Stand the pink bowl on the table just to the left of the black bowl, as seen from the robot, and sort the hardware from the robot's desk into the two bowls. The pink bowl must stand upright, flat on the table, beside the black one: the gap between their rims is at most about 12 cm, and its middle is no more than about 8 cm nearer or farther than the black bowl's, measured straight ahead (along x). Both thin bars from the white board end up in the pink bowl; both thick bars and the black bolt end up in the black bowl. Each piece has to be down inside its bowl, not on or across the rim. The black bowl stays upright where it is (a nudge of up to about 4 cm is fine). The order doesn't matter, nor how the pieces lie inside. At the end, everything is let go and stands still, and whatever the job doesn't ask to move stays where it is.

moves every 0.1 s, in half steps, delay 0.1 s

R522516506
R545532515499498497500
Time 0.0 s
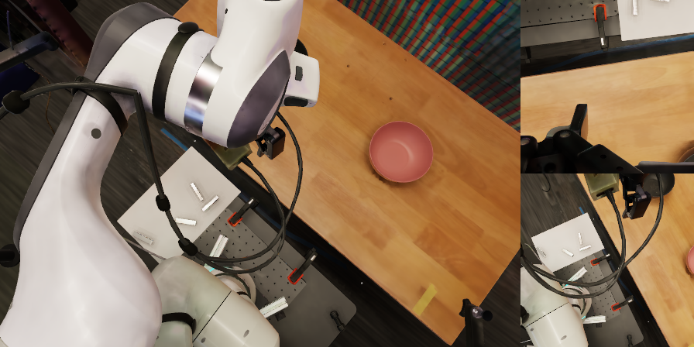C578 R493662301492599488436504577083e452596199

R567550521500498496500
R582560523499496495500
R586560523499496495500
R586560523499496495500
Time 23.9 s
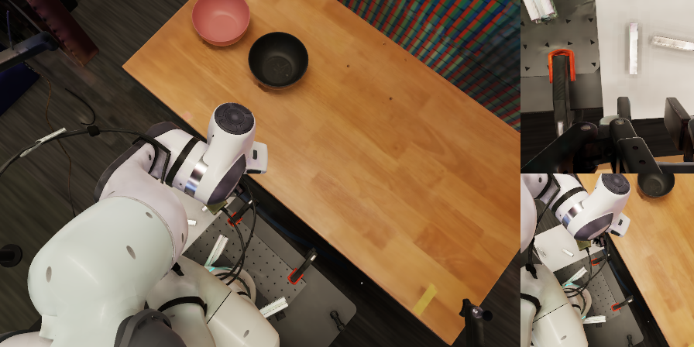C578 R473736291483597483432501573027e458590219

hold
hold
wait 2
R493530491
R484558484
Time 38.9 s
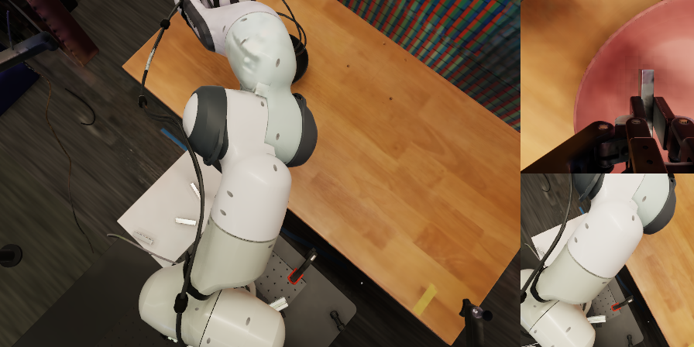C578 R479745417501600509400502497008e496644298

R477520507503498502512
R490508506
R498500503
R503494499
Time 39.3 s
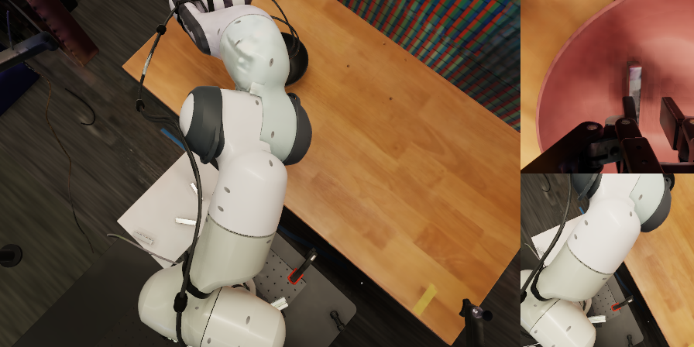C578 R475749418500599511400501495020e494646299

R503494499
R500496496
R499498495
R499498495
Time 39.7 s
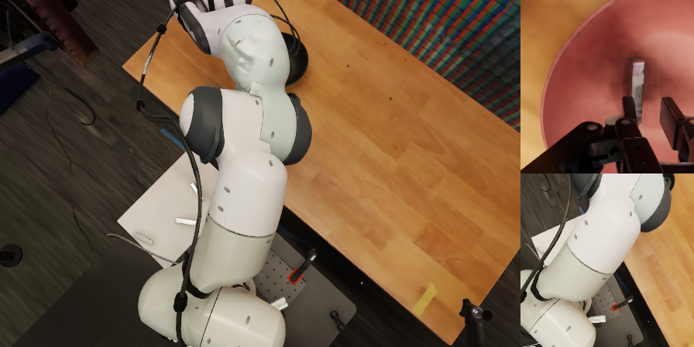C578 R475749419500599511400501496020e494646299

R499498495
R500498493
R500498493
R501498494
R501498494
R501498494
R501498494
R501498494
R501498494
R500498496
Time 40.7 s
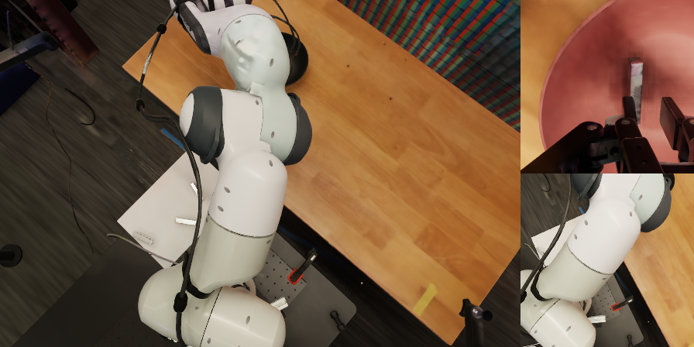C578 R475749419500599511400500496020e494646299

hold
hold
hold
hold
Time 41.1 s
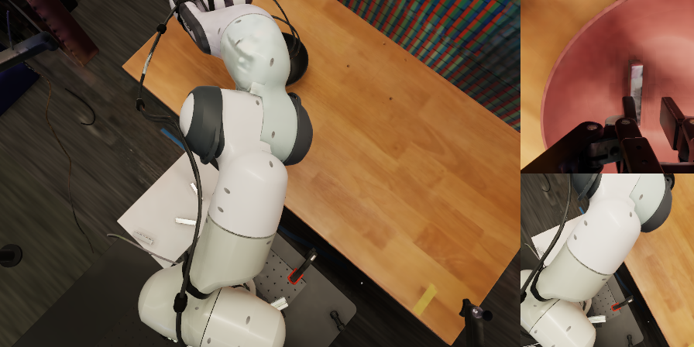C578 R475748418500599511400501496020e494645299

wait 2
R501486498
R500470496
R499442490
R496422484
R492416463494498499514
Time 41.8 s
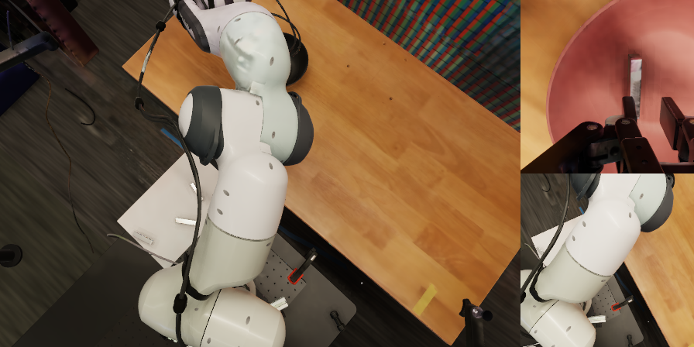C578 R475744418500599512400500496020e494642298

R486418441490494497514
R484438416489490496511
R480458400487488495500
R481474391487486495500
